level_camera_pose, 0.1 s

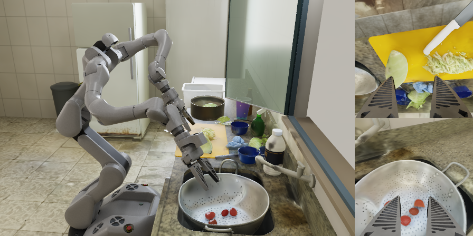R 139 692 1116, 53 74 -42, -61 -1 -79, 69. L 75 641 1623, 57 81 -16, 24 3 97, 101. Camera 920, 0 34 94, 100 0 0
R535673529553574458439499421069 L519660656557581484524503597101

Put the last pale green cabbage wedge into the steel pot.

R535673529553574458439499421070 L516662649558580482526503597102
